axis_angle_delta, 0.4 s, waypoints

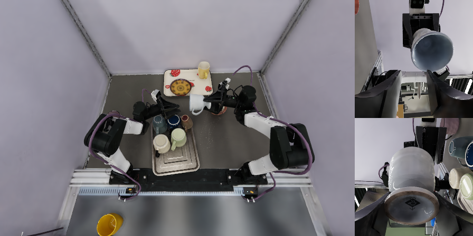R 304 -93 252, 25 97 -1, -1 0 -100, 63. L 306 44 209, 36 -93 9, 3 11 99, 39. Camera -108 18 852, 48 3 -88, 0 -100 -4

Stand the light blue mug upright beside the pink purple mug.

right gripper: 2.1
left position: 0.3 -8.0 0.4; rotation: -0.06 -0.44 -0.89 2.0; gripper: 4.0
